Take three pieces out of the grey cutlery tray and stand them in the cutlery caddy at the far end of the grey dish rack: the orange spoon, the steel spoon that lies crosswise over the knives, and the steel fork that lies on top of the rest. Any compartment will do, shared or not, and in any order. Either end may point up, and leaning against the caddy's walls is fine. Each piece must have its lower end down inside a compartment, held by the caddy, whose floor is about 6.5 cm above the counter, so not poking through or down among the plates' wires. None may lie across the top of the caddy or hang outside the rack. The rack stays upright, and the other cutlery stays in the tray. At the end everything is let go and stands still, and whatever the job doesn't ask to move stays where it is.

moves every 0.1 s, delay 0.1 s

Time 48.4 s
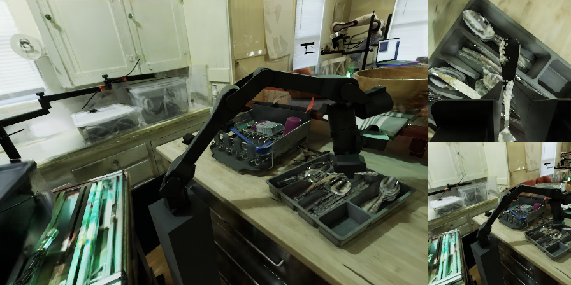C525 R589583366530595490461502408011

R478409575501473478500
R465406576501471476500
R454411568501472477500
R451422555502475479500
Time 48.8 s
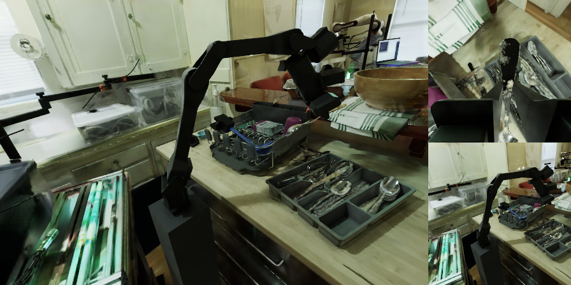C525 R578547394559580509501511401011

R456441539502481484500
R470465523501488490500
R487486509500495496500
R498498501
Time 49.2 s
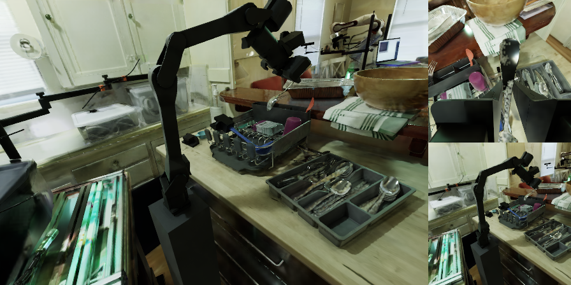C525 R566531405568570523522511403011

hold
hold
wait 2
R502501503501500499500
R506500509501499497500
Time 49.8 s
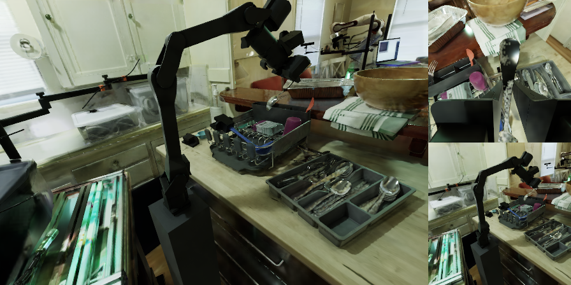C525 R567531405568569523522511403011

R513500517502497495500
R519500526503495493500
R523501533503494491500
R525501540504493489500
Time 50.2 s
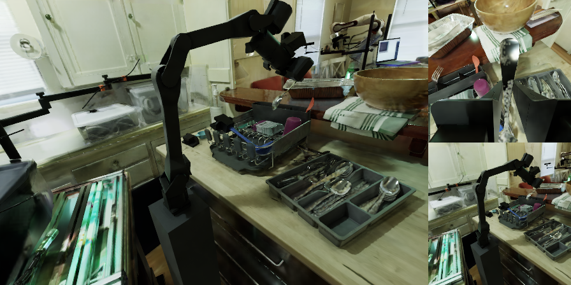C525 R574532414573562529528512405011

R525500546505492487500
R524500551506491486500
R521500553506491486500
R517501554507491486500
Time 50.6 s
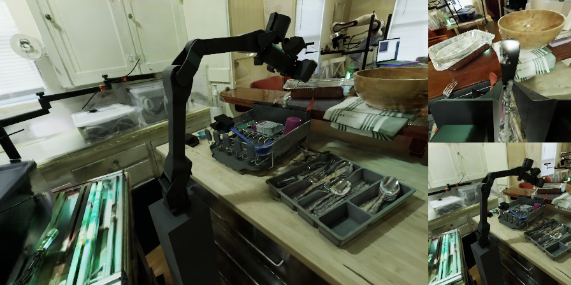C525 R584533434579545542541513410011

R512501554507491486500
R508501552507491486500
R503502549507491486500
R499502544507492487500
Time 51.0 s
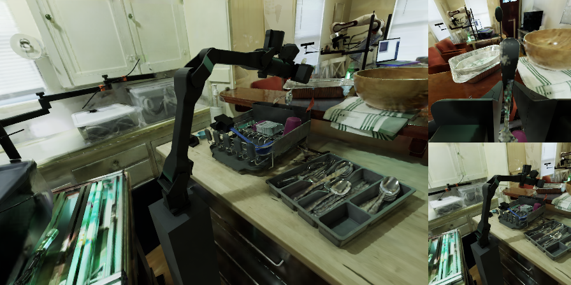C525 R588534455579525556555512417011

R496501539507493489500
R494502533506494491500
R494502526505496492500
R495501519504497494500
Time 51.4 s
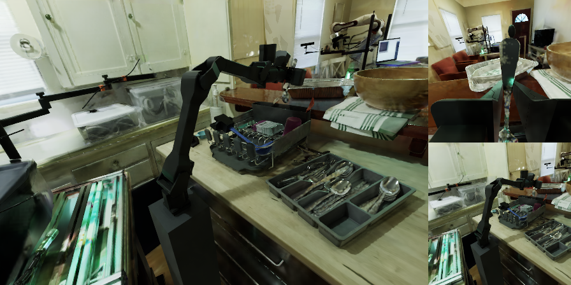C525 R587536469576509564563511423011

R496500511502498497500
R498500504
hold
hold
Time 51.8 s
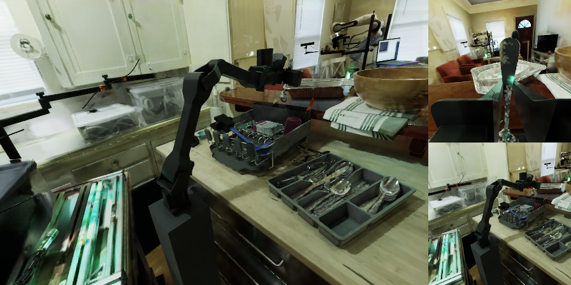C525 R586536472575506566565511425011

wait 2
R502508501
R503530503
R504554504
R502568502
R498562499
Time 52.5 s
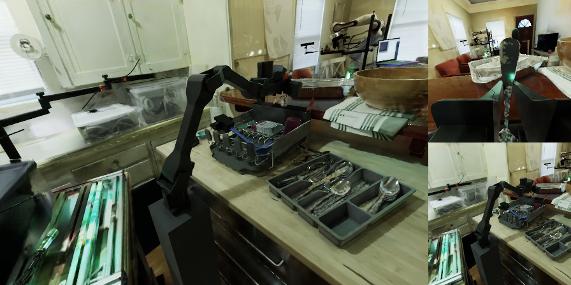C525 R587554473575506566565511425011

R497541497
R498517499
R500503500
hold
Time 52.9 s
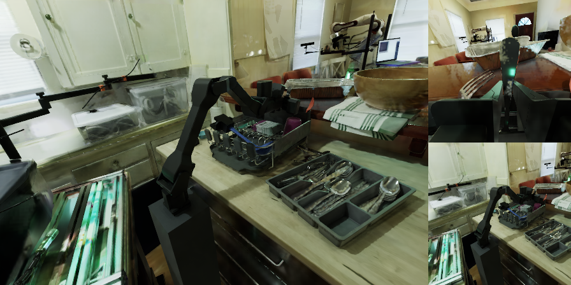C525 R586564472575506566565511425011

hold
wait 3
R500500500500500500525
R500500500500500500525
R500500500500500500516
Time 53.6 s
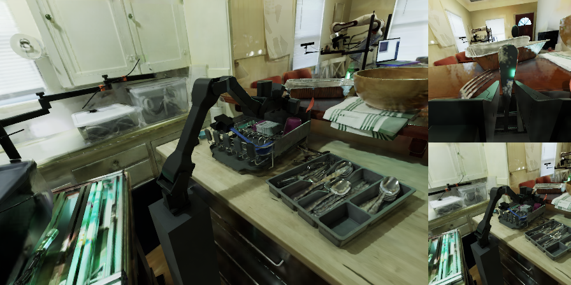C525 R586564472575506566565511425039

hold
hold
hold
hold
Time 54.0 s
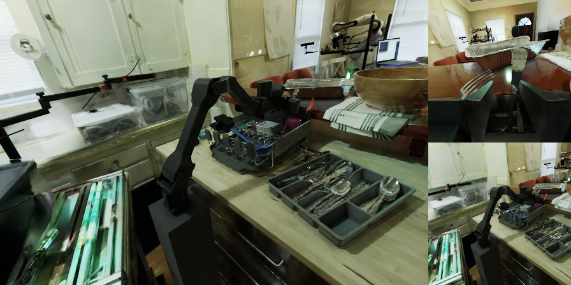C525 R586564472575506566565511425037

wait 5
R499498499
R496493498498500501500
R492486495495500503500
R487479491493500505500
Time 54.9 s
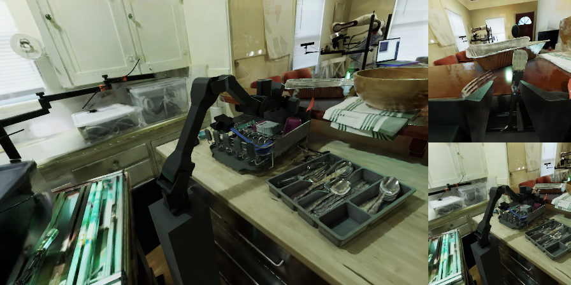C525 R584561471575509566565510425037

R482476486492500506500
R477474482491500506500
R473474478490500507500
R470477475490500507500
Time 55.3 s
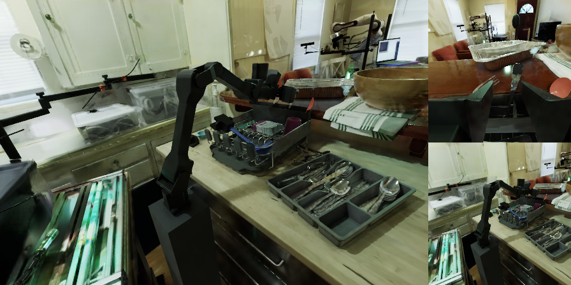C525 R576550464573523564564506424037

R468479472490500507500
R469483472491500506500
R472487475492500505500
R478491480494500504500
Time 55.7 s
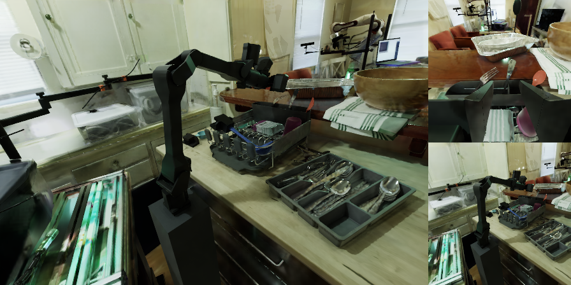C525 R564542454571537560564502423037

R486495487496500503500
R495499494
hold
hold
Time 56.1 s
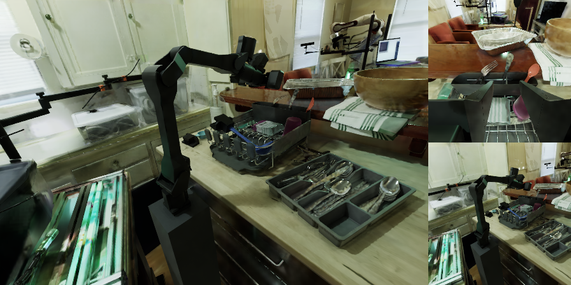C525 R560540450570541559564501424037

hold
hold
hold
hold
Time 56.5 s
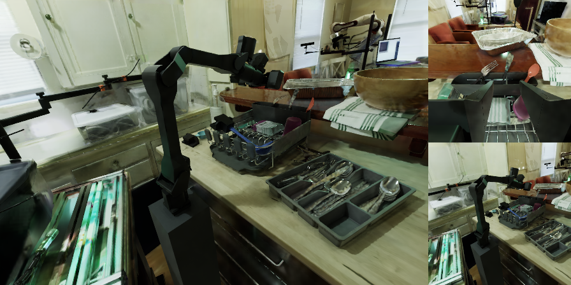C525 R560540450570541559564501424037

hold
hold
hold
hold
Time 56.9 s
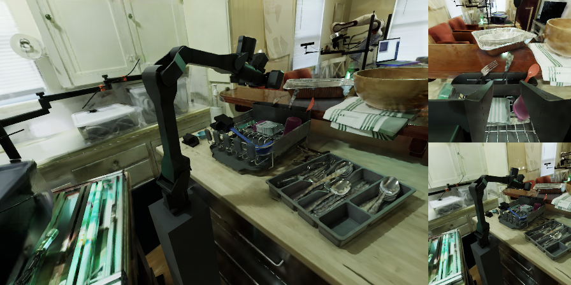C525 R560540450570541559564501424037

hold
hold
hold
hold
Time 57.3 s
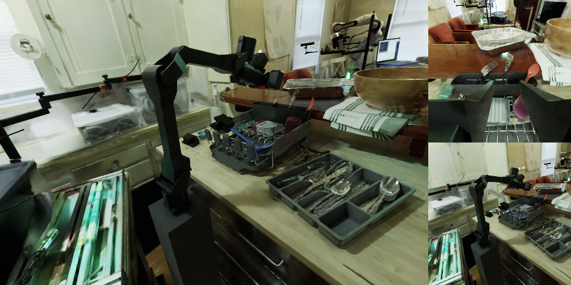C525 R560540450570541559564501423037

done
